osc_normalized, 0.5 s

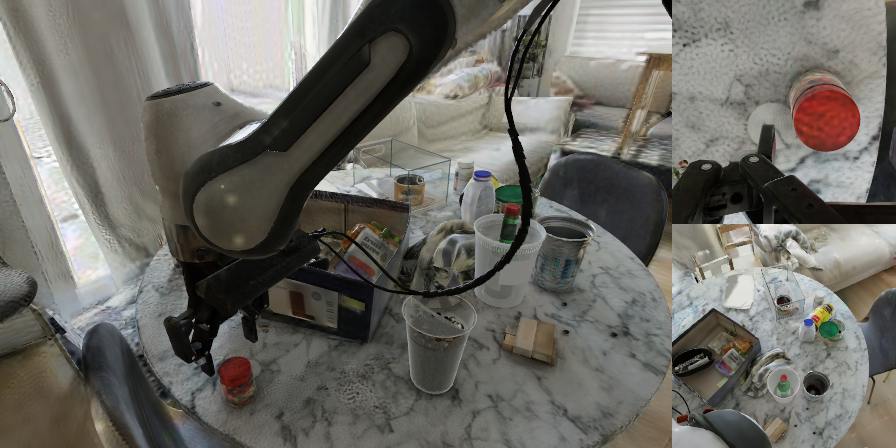R 552 379 79, -1 0 -100, -25 97 0, 71. Camera 120 519 491, 71 -53 -46, -62 -79 -3

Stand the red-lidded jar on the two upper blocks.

[-0.002, 0.005, -0.007, 0.000, 0.000, 0.000, -0.59]
